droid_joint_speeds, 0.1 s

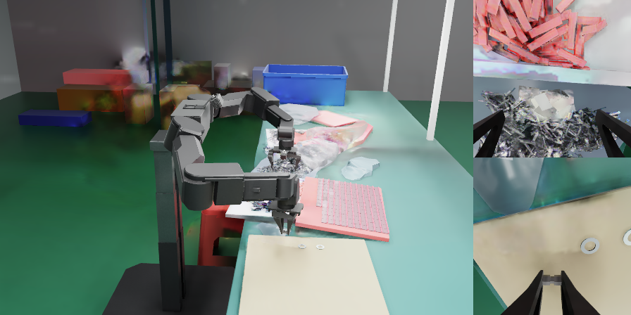R joints -68 73 74 -92 -75 56 80, 475 -409 73, 2 1 -100, 97 -25 2, 19. L joints 84 -50 -99 103 74 -40 -74, 483 213 50, -2 -2 -100, -100 9 2, 99. Torso joints 120. Base. Camera 416 -1746 811, -7 94 -34, 100 7 0

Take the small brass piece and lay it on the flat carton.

[-0.12, 0.00, 0.45, 0.00, 0.26, -0.10, -0.47, 0.94, 0.00, 0.00, 0.00, -0.01, -0.06, 0.00, 0.04, 0.00, 0.000, 0.000, 0.000, 0.00]
